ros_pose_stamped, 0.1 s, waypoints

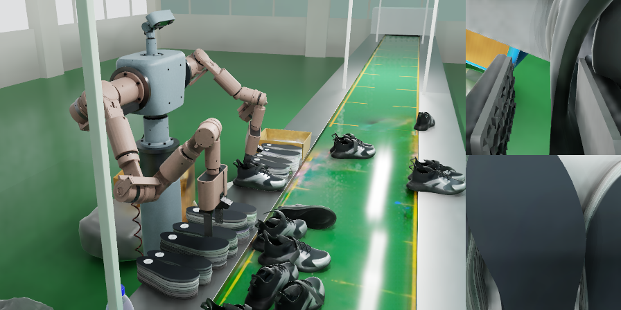R 423 -416 154, 0 0 -100, 1 -100 0, 82. L 295 290 97, -25 12 -96, 30 -93 -19, 24. Camera 948 -1676 890, -32 88 -34, 94 34 0
right_pose: {position: {x: 0.4234, y: -0.4161, z: 0.1539}, orientation: {x: -1.000, y: -0.006, z: -0.002, w: 0.001}}
right_gripper: {position: 0.0820}
left_pose: {position: {x: 0.2948, y: 0.2897, z: 0.0972}, orientation: {x: -0.977, y: -0.162, z: 0.116, w: 0.080}}
left_gripper: {position: 0.0244}

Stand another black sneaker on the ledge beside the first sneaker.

right_pose: {position: {x: 0.4235, y: -0.4162, z: 0.1542}, orientation: {x: -1.000, y: -0.006, z: -0.002, w: 0.001}}
left_pose: {position: {x: 0.3121, y: 0.2805, z: 0.1495}, orientation: {x: -0.978, y: -0.162, z: 0.111, w: 0.074}}
left_gripper: {position: 0.0246}
